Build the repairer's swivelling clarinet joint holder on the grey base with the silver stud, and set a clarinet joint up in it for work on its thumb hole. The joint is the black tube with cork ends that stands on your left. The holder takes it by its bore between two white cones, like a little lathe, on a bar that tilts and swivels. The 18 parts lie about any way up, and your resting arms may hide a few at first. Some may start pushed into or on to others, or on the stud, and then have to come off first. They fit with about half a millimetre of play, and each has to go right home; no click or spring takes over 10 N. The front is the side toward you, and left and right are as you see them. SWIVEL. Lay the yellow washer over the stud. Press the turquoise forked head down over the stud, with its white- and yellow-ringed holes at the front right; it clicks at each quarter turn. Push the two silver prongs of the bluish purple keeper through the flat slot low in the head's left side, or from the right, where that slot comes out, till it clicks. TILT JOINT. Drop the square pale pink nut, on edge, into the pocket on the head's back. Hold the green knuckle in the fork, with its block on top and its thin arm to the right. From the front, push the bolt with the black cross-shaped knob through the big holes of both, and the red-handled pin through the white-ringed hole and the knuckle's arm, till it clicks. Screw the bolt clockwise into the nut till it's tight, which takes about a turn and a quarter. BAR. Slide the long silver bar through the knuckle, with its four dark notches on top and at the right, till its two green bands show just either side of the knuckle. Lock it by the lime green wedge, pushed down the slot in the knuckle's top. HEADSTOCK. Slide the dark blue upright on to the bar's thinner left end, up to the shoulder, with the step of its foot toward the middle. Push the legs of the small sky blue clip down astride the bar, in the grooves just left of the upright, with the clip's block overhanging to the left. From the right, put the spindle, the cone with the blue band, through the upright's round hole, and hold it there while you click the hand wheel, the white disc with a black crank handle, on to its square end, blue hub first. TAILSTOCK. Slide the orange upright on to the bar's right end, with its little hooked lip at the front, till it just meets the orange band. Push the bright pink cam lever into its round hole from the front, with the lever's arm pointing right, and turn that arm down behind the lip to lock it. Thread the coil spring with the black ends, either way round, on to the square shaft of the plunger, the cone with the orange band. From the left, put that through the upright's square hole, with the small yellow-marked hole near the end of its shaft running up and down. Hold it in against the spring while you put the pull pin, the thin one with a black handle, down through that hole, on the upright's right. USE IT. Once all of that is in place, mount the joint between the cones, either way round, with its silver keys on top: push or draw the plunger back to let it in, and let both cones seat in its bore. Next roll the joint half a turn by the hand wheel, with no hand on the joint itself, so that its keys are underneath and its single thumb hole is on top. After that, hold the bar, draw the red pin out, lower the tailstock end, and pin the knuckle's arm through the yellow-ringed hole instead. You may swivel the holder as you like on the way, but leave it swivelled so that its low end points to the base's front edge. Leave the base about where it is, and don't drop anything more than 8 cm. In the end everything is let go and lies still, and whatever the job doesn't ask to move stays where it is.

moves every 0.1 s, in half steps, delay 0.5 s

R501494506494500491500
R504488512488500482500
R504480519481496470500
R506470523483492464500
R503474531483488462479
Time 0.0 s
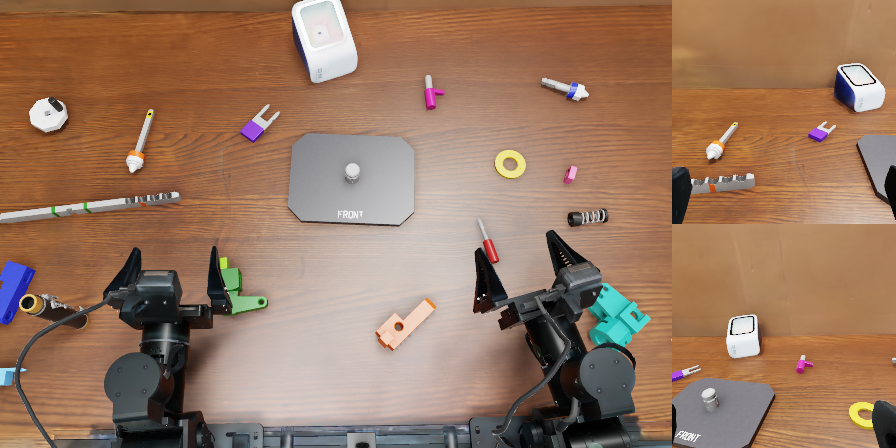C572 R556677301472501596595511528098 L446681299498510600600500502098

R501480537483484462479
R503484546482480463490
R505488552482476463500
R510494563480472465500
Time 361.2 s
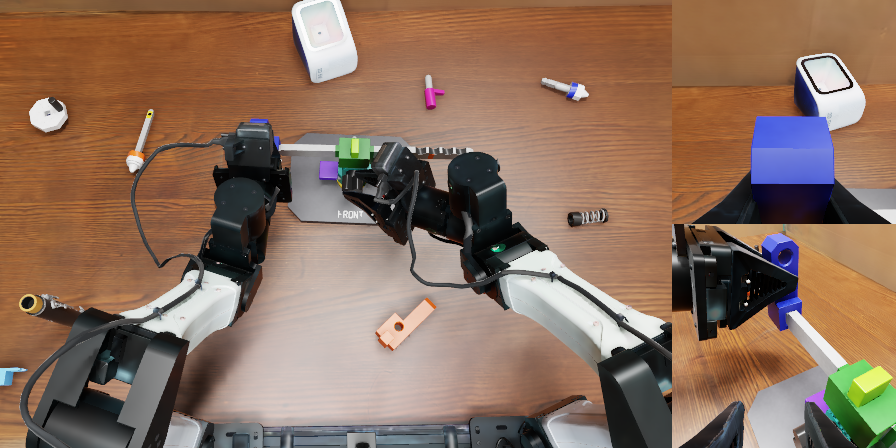C572 R504686324417535544547500588031 L472687345504524597600499496024

L532500503499512494490
L538500502499516494490
L543500501498518492490
L550498501498520492490
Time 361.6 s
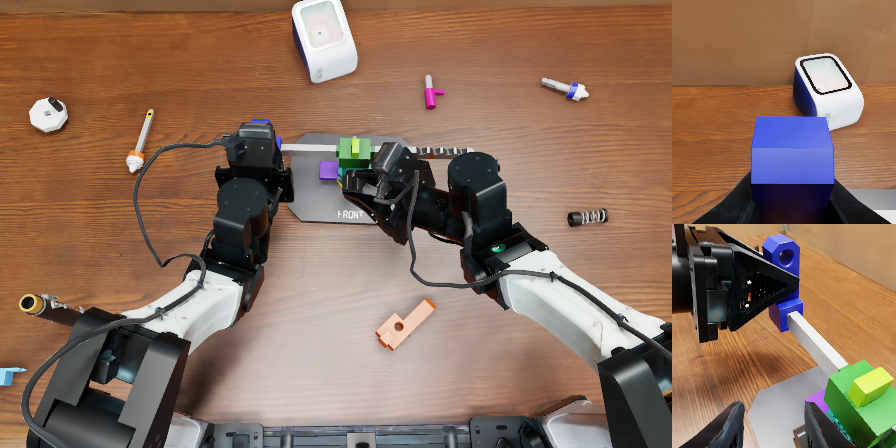C572 R504686324417535544547500588031 L473687345504524597600498497024

L556498500498522492490
L559498499500524490490
L559498499500524490490
L557500498497524491490
L557498498498524492490
L557498498500524490490
L557498498500524490490
L558500496498524492490
L557500495498524492490
L557500495498524492490
L547498496498520492490
L537498496499516494490
L533498491499508494490
L530498484499502494490
L526498479499494494490
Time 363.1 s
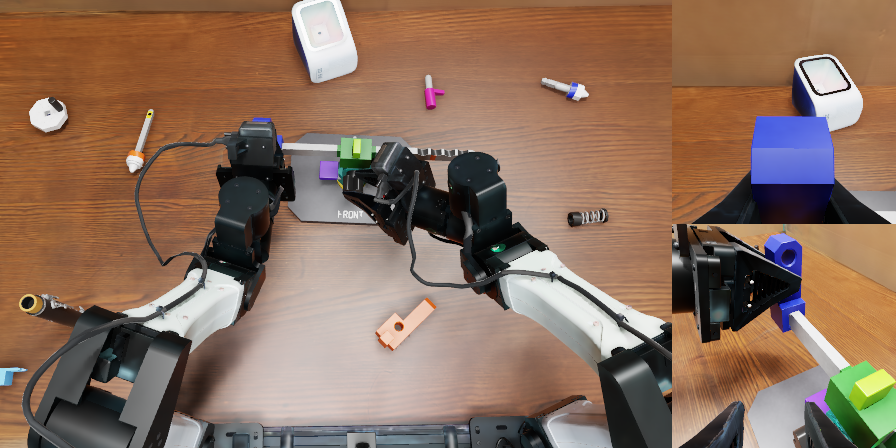C572 R504686324417535544547500588031 L473687345504524597600498497024

L524498475500492493490
L523498477500496493490
L523500477498496492490
L524500473500496490490
L523500474500496490490
L520500475500496490490
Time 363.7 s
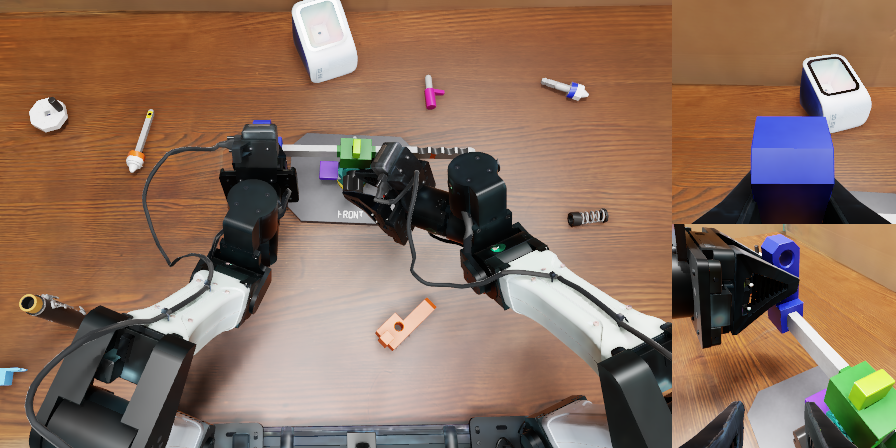C572 R504686324417535544547500588031 L473687344497524597600499503024

L517502475500496490490
L518500481500500490490
L517500485501504488490
L518500488500506490490
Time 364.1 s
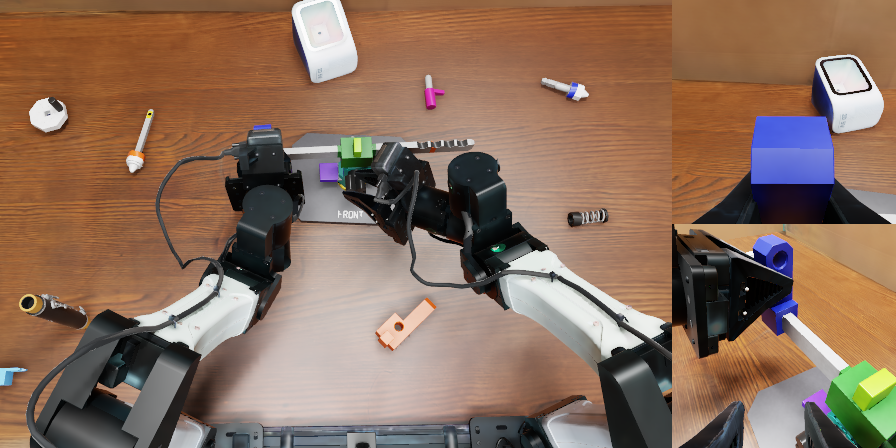C572 R504686324417535544547500588031 L473687342489524597599501511024

L518500491500508490490
L518500491501508491490
L518498491501508491490
L518500491501508491490
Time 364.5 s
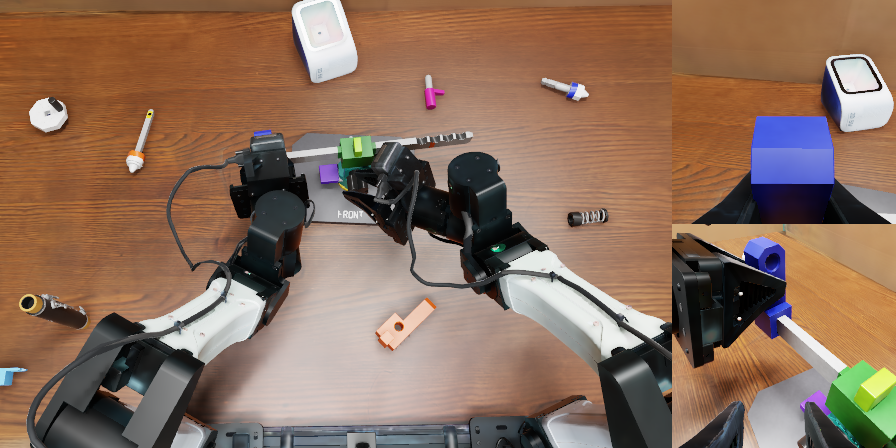C572 R504686324417535544547500588031 L473687340483524596599501517024

L518500491501510491490
L517500492501510491490
L513500495500506493490
L507500497501504496490
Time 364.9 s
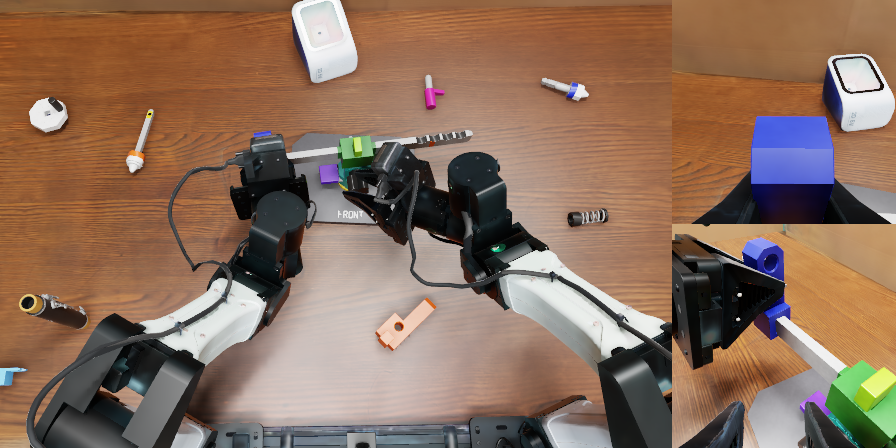C572 R504686324417535544547500588031 L473687339482524595598501518024

L502500501500500500490
hold
L502500501500500500522
L502500501500500500522
L502500501500500500518
L494500501
L492502502
L493502500
L493502500
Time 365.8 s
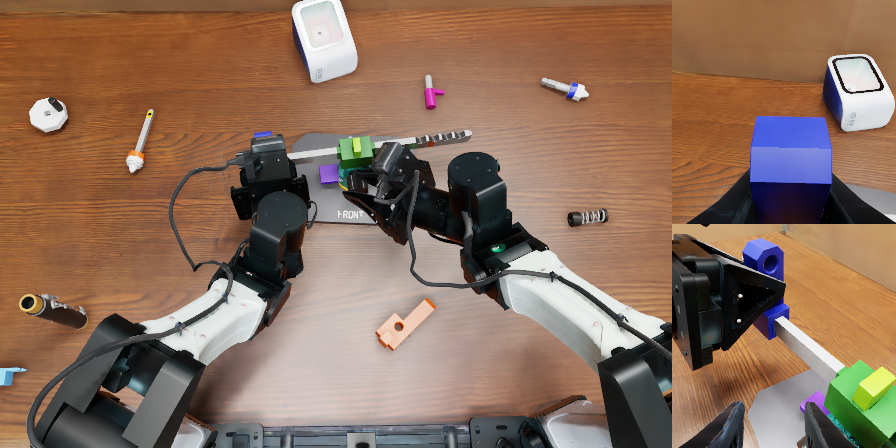C572 R504686324417535544547500588031 L474687339483524596598500518035

L496500499
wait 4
R502490511 L502498489
R504480522501500498500 L507494478
R509458540503502495521 L505490465
R515444549503500492521 L506486453
R512452540506500495510 L502492458
R516448537508498496500 L498500457
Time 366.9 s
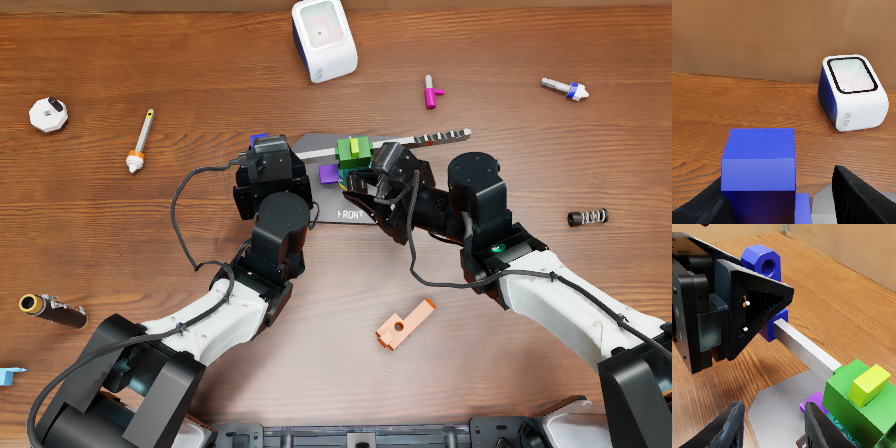C572 R504686324417535544547501588031 L474686339484524596599500517044

R520452535502496494500 L496504456
R522440542505496493500 L497502452
R530448552507496493500 L495486465497496498500
R538474558504496491500 L490470479495494497500
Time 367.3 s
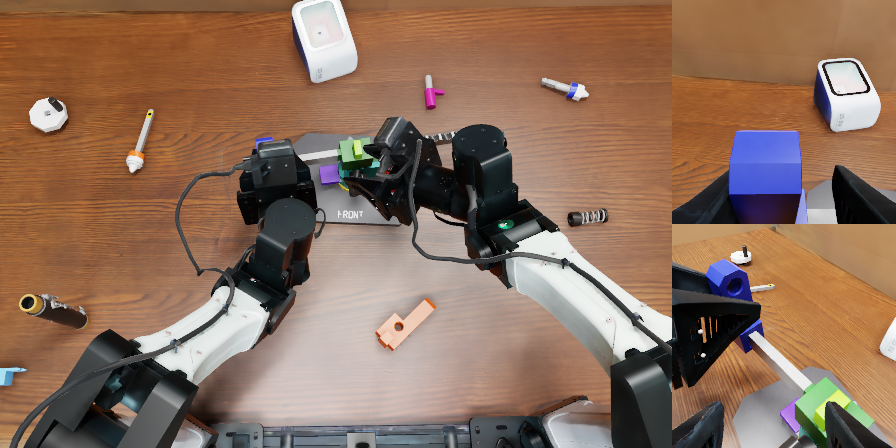C572 R506680331420538546550500587051 L476684336484523596599500517045

R546494560501498488500 L491454492499492494500
R549510563501496488500 L490422510505490489500
R550518561501494491500 L485406521505490489500
R551526559503494492500 L481402528503488488500
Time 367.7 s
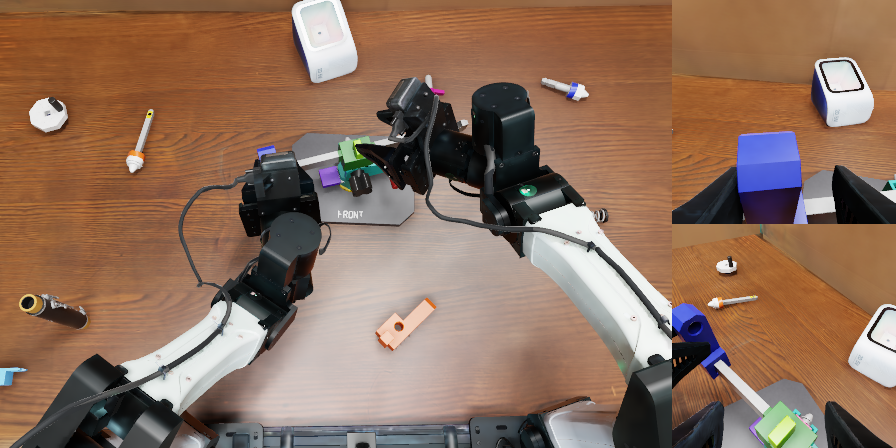C572 R510669337422540548551497586051 L477682331484524596599501516045

R552534555500494493500 L469398527505488486500
R553538551500494493500 L463402523502488487500
R553538551502494494500 L459404518502488487500
R533532533501492496500 L472426512503492488500
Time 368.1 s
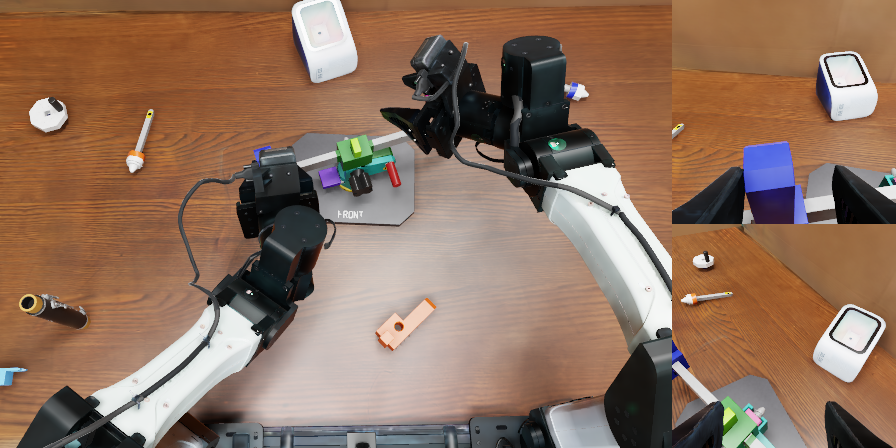C572 R519665348426545550553494585051 L477677330482529594598503518045

R535536531499492497500 L458436508503490485500
R542538534499492497500 L443444505497486486500
R557544541499496497500 L429430507497482483500
R541540528 L451438505503486485500
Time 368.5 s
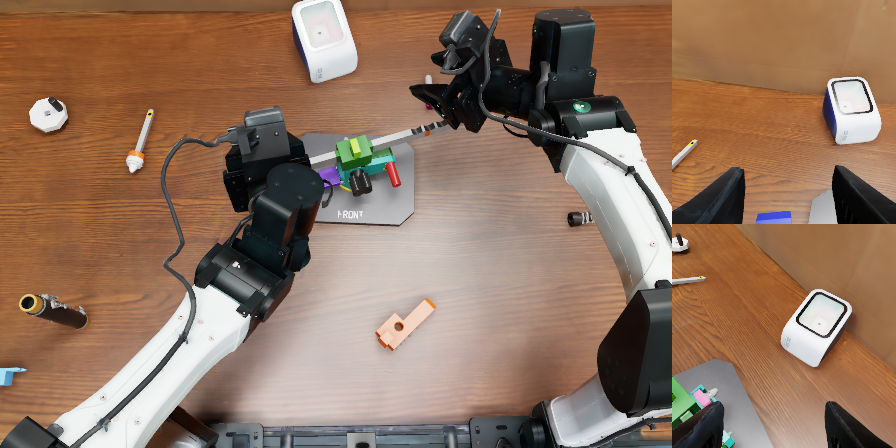C572 R529668358428548551554491584051 L474663335478532592597501523045

R539542524498494499500 L444452500502484482500
R544542528498494499500 L430470496496482481500
R558550535 L412466498496478478500
R567556534 L412466498498476474500
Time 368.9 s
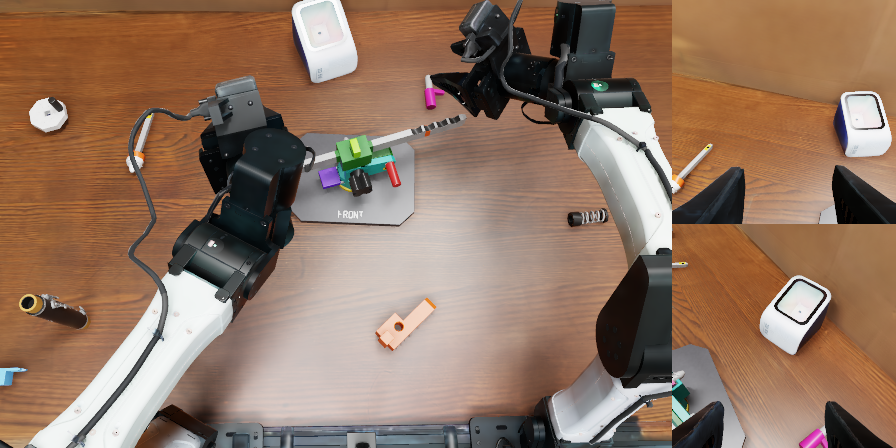C572 R537672364430549551553489584051 L467655337473536589596498529045

R567558529497494501500 L417476494495476475500
R564556527 L421486492495476475500
R565554522502494501500 L424496491495476475500
R566554521 L426504491494476474500
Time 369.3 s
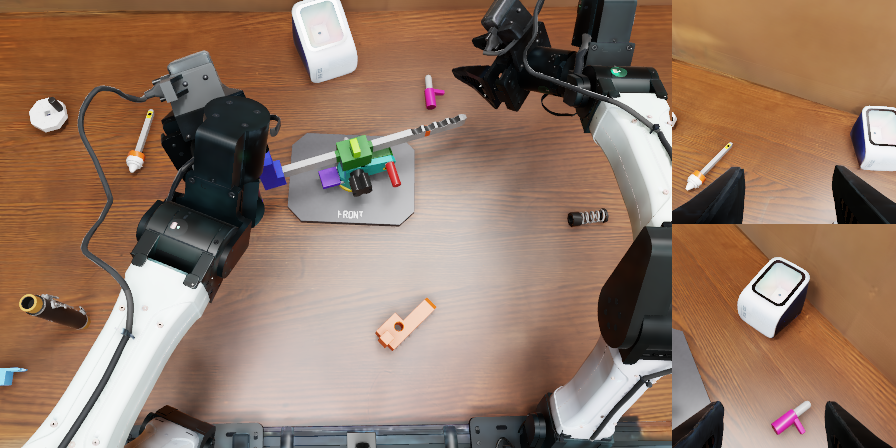C572 R546676370432551552554487583051 L457649338468541585592493538045

R566556516501496503500 L427506489493476476500
R566558516 L429508487495474475500
R567560512 L431510484495474475500
R568560510499496504500 L432514483495474475500
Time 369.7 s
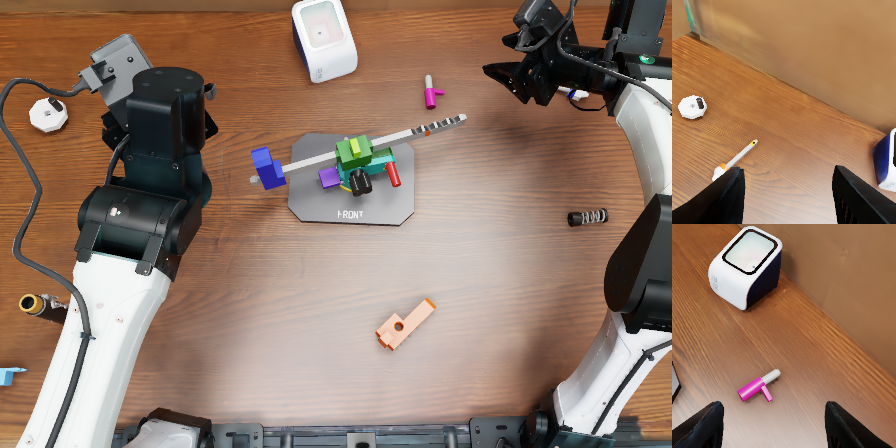C572 R559683375433553553555487582051 L443644336462548579585484551045

R569560506502496504500 L436514480495474475500
R568560503502496504500 L438514477496474473500
R567560502503496507500 L439512475498474474500
R567562497503496507500 L440514474498474474500
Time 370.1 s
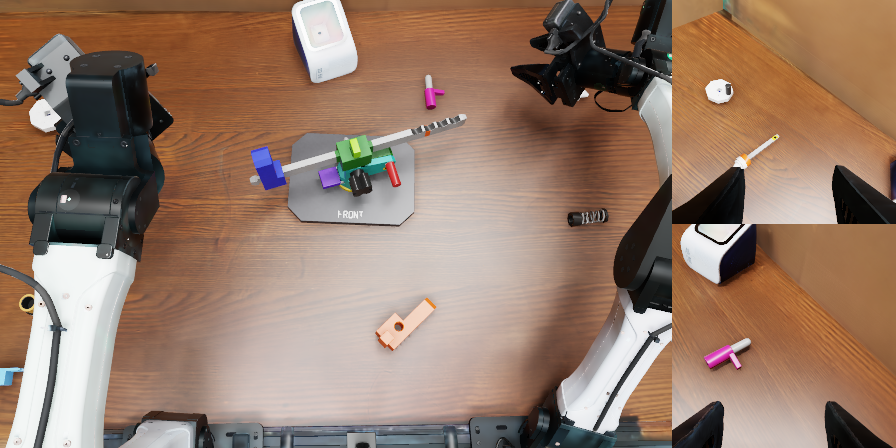C572 R572689379435553554556486582051 L431645334457556571575478563045

R567562495502496508500 L442516472497474476500
R566562492503496507500 L443518473497474476500
R567562490504498508500 L447518471500472476500
R565564486504498508500 L448516469500472476500
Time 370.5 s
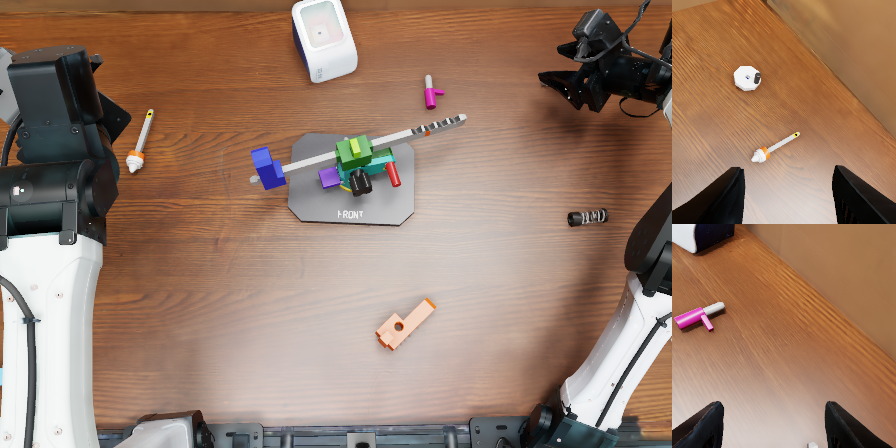C572 R585696380436553555557485581051 L420647330455564562562472573045

R565564484504498508500 L449516468500472476500
R561562481506498509500 L442516460499468473500
R557560481506498509500 L438520453499464470500
R532546485503496509500 L438522448503460468500
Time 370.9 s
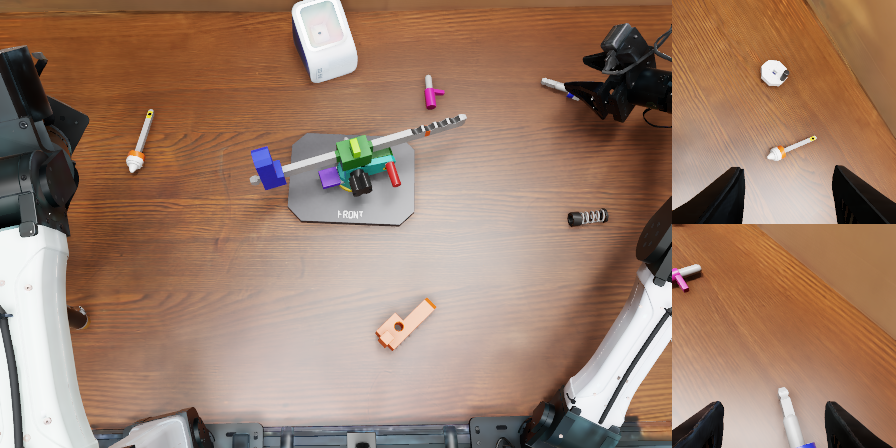C572 R598703380437552557559485579051 L410649325455570555548467582045

R508532491503496509500 L442522446504460466500
R492522497503494507500 L448520445504458466500
R486518495502494508500 L450518446505458467500
R488520497502496508500 L454518444505458467500
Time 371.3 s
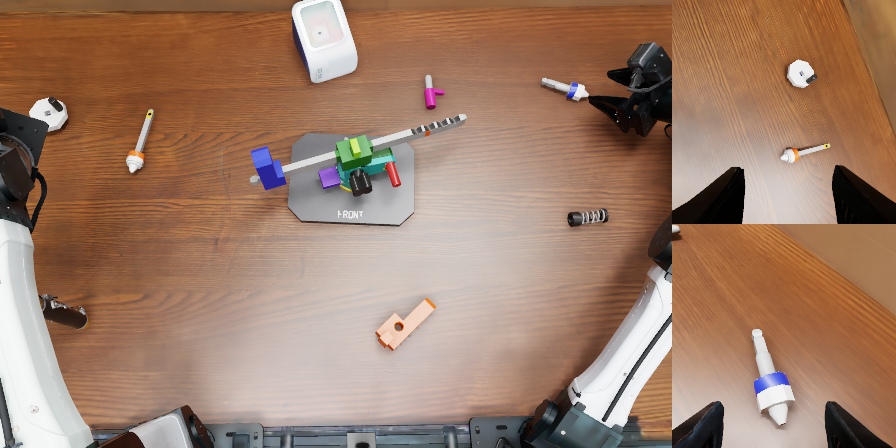C572 R611711378438551560561484578051 L401651319456577547530464588045

R486522495499496509500 L457518442505458467500
R486522495497496508500 L459516443507458468500
R491522496497498508500 L464516444510458468500
R495512497 L467516441510456468500
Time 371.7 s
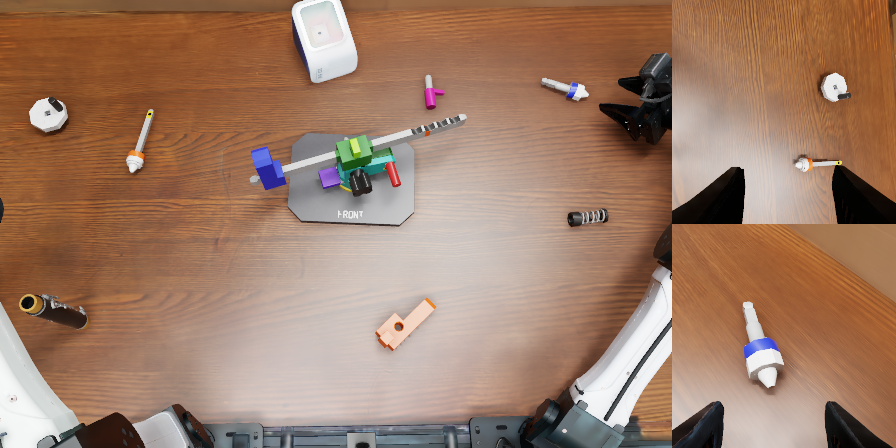C572 R615713377438550561561482577051 L391654310460584537504461592045

L470516441510456468500
L472516445510456468500
L475516444510456468500
L477516445511456469500
